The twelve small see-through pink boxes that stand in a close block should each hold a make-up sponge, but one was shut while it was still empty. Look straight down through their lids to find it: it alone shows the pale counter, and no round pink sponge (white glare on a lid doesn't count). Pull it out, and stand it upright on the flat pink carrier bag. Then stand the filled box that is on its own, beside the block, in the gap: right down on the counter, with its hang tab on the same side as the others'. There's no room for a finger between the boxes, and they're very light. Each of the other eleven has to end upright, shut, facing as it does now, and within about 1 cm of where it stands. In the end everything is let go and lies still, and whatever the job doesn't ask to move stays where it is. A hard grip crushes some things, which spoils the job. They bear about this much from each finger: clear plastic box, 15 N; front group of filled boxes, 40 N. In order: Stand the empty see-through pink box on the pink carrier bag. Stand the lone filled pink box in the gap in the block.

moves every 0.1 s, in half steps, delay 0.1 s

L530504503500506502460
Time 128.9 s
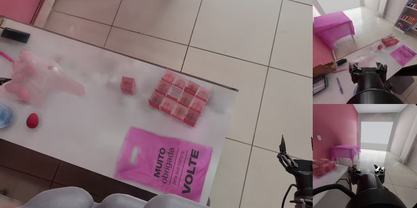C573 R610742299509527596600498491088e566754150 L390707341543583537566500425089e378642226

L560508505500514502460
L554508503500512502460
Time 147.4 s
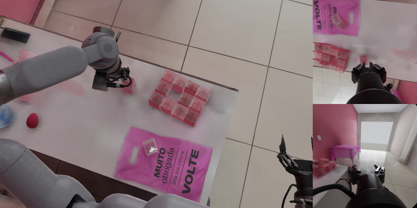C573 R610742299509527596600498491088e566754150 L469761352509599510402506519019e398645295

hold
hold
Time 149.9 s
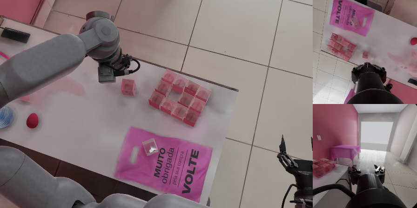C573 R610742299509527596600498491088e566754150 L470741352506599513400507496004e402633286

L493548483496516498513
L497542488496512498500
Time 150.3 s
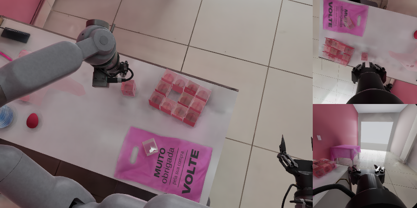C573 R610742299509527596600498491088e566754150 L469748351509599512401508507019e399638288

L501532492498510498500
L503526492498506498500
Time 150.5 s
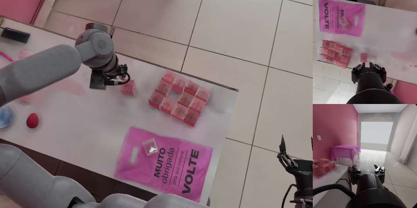C573 R610742299509527596600498491088e566754150 L468754351511599511401509513019e397641290

L504522498
L502520498
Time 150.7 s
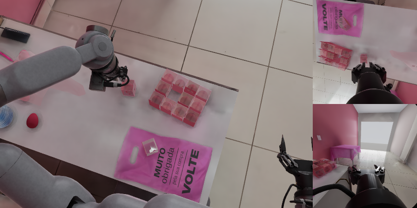C573 R610742299509527596600498491088e566754150 L468756350511599510402510514019e396643291

L502516498
L502512498
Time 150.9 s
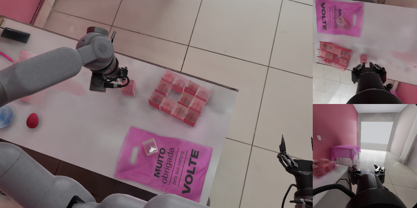C573 R610742299509527596600498491088e566754150 L468757350511599510402510515019e396643291

L502512498
L504512498
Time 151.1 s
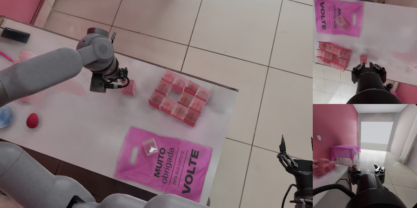C573 R610742299509527596600498491088e566754150 L468759350511599510402510514019e396644292

L502512496
L502508498
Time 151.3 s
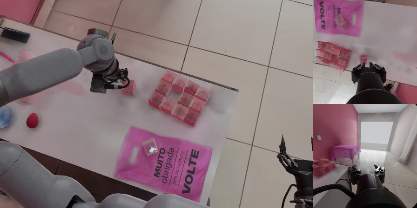C573 R610742299509527596600498491088e566754150 L469760350511599510402510514019e396644292

L502504498
hold
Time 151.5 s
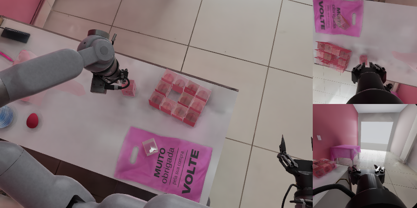C573 R610742299509527596600498491088e566754150 L469760350511599510402510515019e396645293

hold
hold
L502502500500500500486
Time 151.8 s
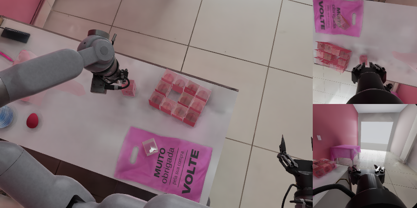C573 R610742299509527596600498491088e566754150 L469761350511599510402510515019e396645293

L502502500500500500486
L502500500500500500491
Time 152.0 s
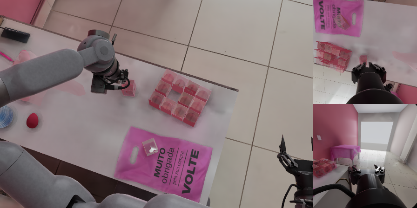C573 R610742299509527596600498491088e566754150 L469761350511599510402510514009e396645293

hold
hold
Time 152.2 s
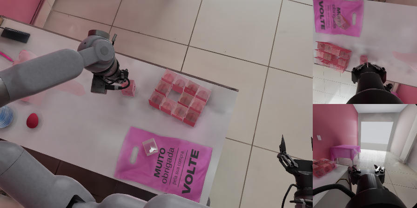C573 R610742299509527596600498491088e566754150 L469761350512599510402510514003e397645293

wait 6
L500482500
L500464500
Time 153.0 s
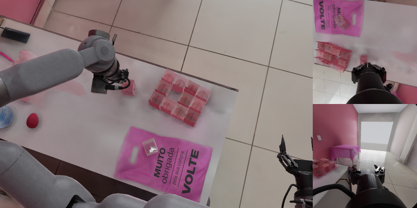C573 R610742299509527596600498491088e566754150 L469760350512599510402510514003e397644293

L500438504502494500500
L498424504502488500500
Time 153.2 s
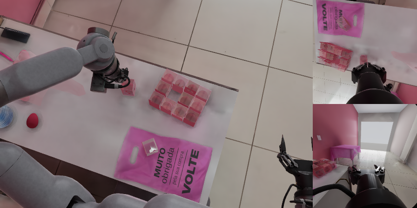C573 R610742299509527596600498491088e566754150 L469758349512599509402510514003e396644292

L502420504502478500500
L506424503502468500500
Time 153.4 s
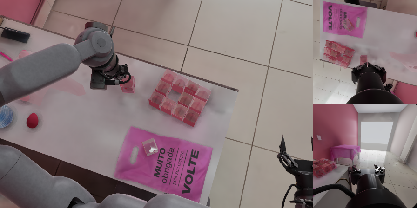C573 R610742299509527596600498491088e566754150 L469750349511599510401510510003e397640289

L502454504502480502500
L497484506
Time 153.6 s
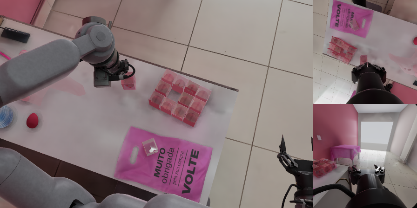C573 R610742299509527596600498491088e566754150 L470742349510599511401510497003e399635285

L496500502
hold
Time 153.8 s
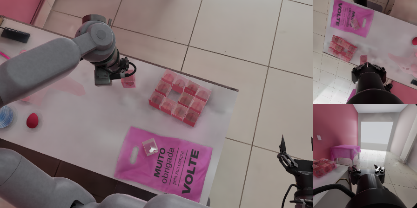C573 R610742299509527596600498491088e566754150 L470741350509599512401510496003e400634285

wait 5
L514482495500484500500
L529462490500470500500
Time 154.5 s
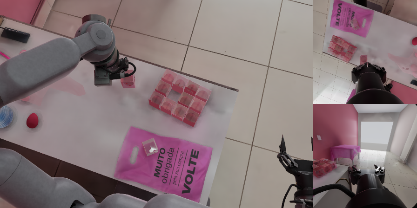C573 R610742299509527596600498491088e566754150 L470741349509599511401510494003e401633284

L543462492502466500500
L549472490502466500500
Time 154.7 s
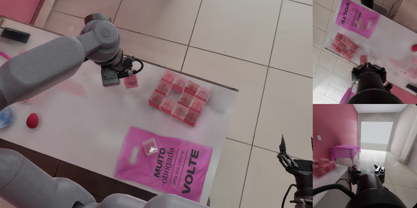C573 R610742299509527596600498491088e566754150 L474737348508599512402510481003e404630283

L549486486502466500500
L551492486502466500500
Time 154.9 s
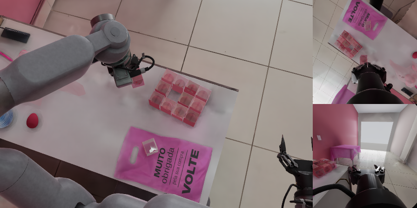C573 R610742299509527596600498491088e566754150 L479735347506599514406510468003e410626283

L550500484500466502500
L552502484500466502500
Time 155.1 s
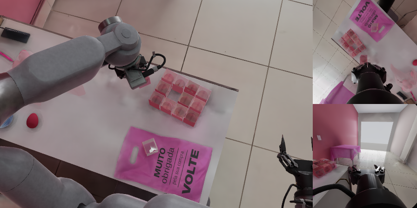C573 R610742299509527596600498491088e566754150 L484734346504599514411510456003e415623283

L551502486500466500500
L554500485502466500500
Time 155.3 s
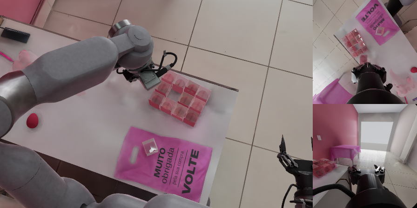C573 R610742299509527596600498491088e566754150 L489734344502599515417510444003e421621284

L556500485502466500500
L560500485500468500500
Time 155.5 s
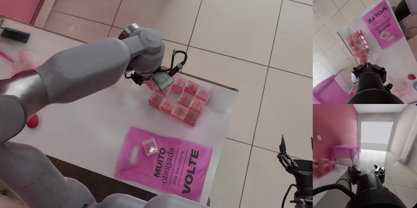C573 R610742299509527596600498491088e566754150 L494734342500599515426510434003e427620285

L560504485500468500500
L555504487502472500500
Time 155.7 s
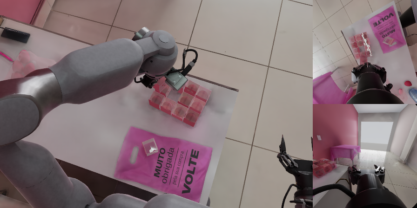C573 R610742299509527596600498491088e566754150 L499734340498599515435510425003e433619286

L541504490500480500500
L533508493500486500500e542496500
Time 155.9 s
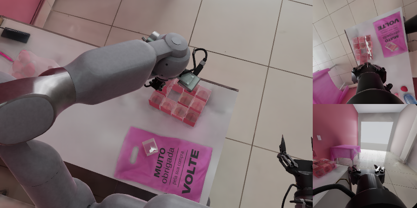C573 R610742299509527596600498491088e566754150 L504735339496599514442510419003e438619287

L529512494502490500500e540496498
L520514496502492502500
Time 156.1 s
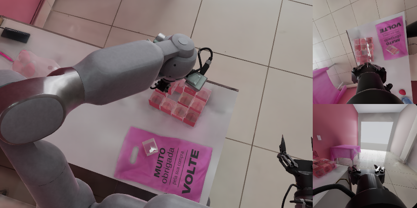C573 R610742299509527596600498491088e566754150 L507735338496599514446510417003e441618287

L516512497500494500500
L516508497500496500500
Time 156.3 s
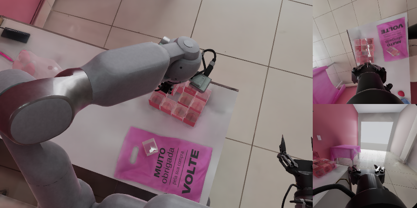C573 R610742299509527596600498491088e566754150 L509737338495599514448510415003e445618287

L512506497
L512506497500496500500
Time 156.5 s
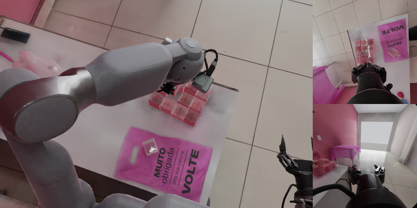C573 R610742299509527596600498491088e566754150 L510738337495599514450510414003e446619288

L510506497e521494492
L512506497500496498500e523494490
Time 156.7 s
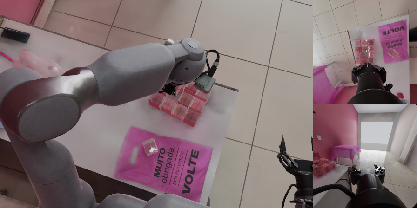C573 R610742299509527596600498491088e566754150 L512739337495599514451509413003e448619288

L508504501
L504502502
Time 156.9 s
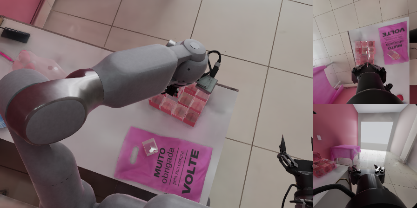C573 R610742299509527596600498491088e566754150 L513739336495599513452509413003e450618287

hold
hold
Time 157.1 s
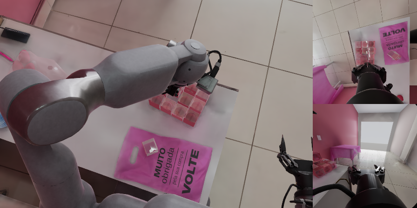C573 R610742299509527596600498491088e566754150 L513739336495599514452510413003e450618287

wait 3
L500512498
L498524498
L495548493
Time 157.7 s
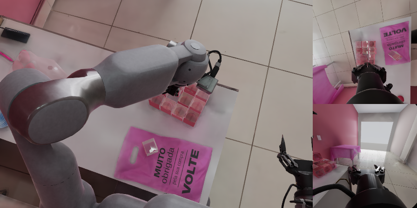C573 R610742299509527596600498491088e566754150 L513741337496599514453511413002e451619288

L496560496
L495546493e521510514
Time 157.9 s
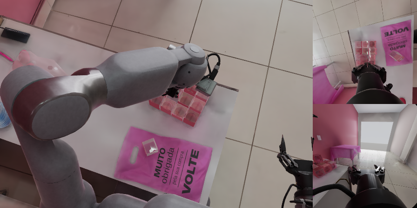C573 R610742299509527596600498491088e566754150 L514745337496599515452511413002e451620290

L494538495e521508508
L496536502
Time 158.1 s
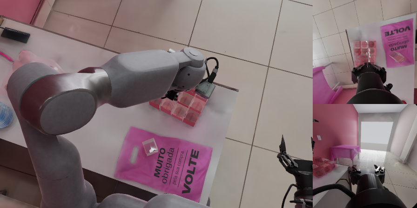C573 R610742299509527596600498491088e566754150 L513750337496599514453510413002e453621292

L496538498
L496530496
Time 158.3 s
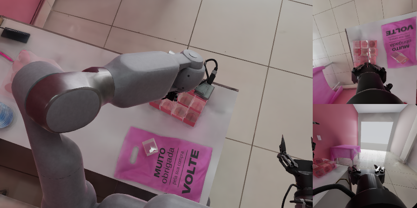C573 R610742299509527596600498491088e566754150 L513753337496599514452511413002e455622293

L496524498
L496516498
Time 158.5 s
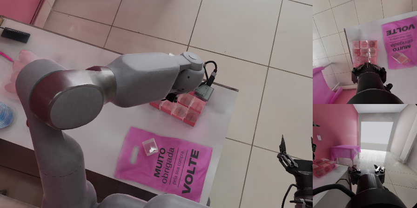C573 R610742299509527596600498491088e566754150 L513756337496599514452510413002e455623294

L496514498
L496512498
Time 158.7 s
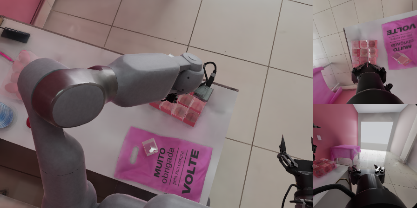C573 R610742299509527596600498491088e566754150 L513757337496599514452510413002e456624295

L496514498
L496512498
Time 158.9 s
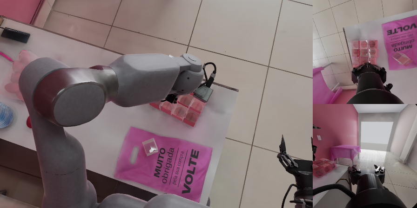C573 R610742299509527596600498491088e566754150 L513758337496599514452510413002e456624295

L496512498
L496512500
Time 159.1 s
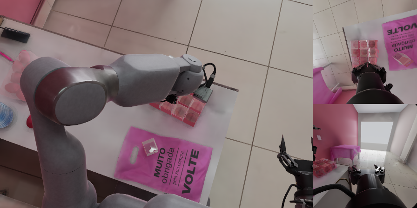C573 R610742299509527596600498491088e566754150 L513759337496599514452510413002e456625296

L496510498
L498506498
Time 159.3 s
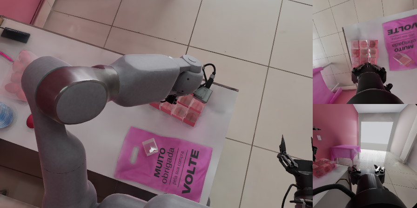C573 R610742299509527596600498491088e566754150 L513760337496599514452510413002e457625296

hold
hold
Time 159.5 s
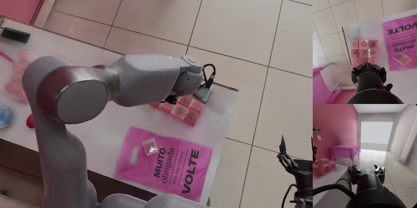C573 R610742299509527596600498491088e566754150 L513761337495599514452510413002e457625297

hold
hold
L498500500500500502518
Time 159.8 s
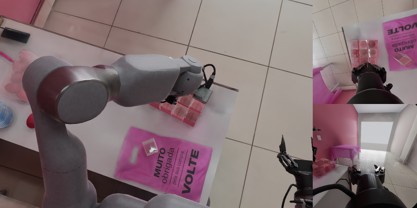C573 R610742299509527596600498491088e566754150 L513761337495599514452510413002e457625297

L498500500500500502518
L498500500500500500513
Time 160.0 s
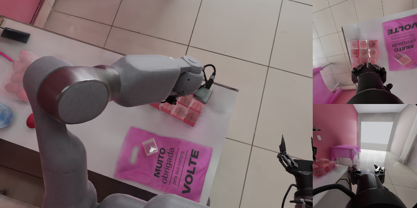C573 R610742299509527596600498491088e566754150 L513761336495599514452510413006e457625297

hold
hold
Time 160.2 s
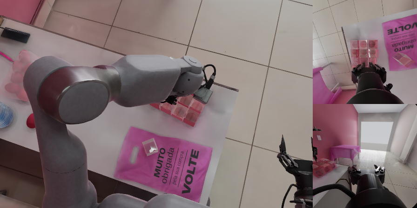C573 R610742299509527596600498491088e566754150 L513761336495599514452510413019e457625297

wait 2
L500480500
L500460500
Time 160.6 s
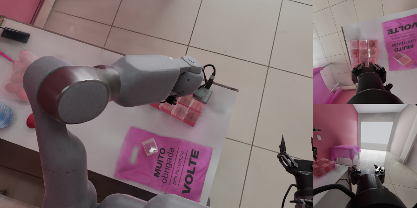C573 R610742299509527596600498491088e566754150 L513761336495599514452510413019e457625297

L495438510
L491426513
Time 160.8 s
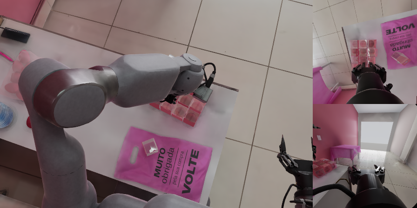C573 R610742299509527596600498491088e566754150 L512756336494599513452509413019e455623294

L470424525
L453430532
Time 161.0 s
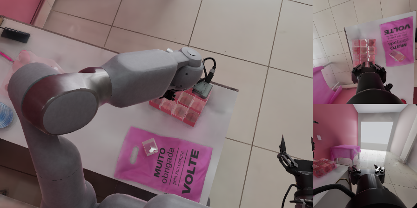C573 R610742299509527596600498491088e566754150 L510749337494599513452509413019e452620291

L468460525
L491486511
